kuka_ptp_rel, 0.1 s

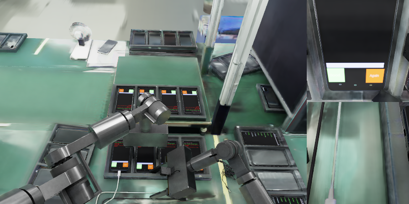R joints 137 -89 -118 -64 60 85 -62, 471 17 28, 0 69 -72, 100 1 1, 94. L joints -143 -113 146 -37 -33 87 -50, 592 53 33, 0 -1 -100, -1 -100 1, 90. Camera 23 47 914, 71 -2 -71, 0 -100 3

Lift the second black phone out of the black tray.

R: PTP_REL {A1 0.09, A2 -0.04, A3 0.00, A4 0.14, A5 -0.02, A6 -0.04, A7 -0.05}
L: GRIP(90.4)
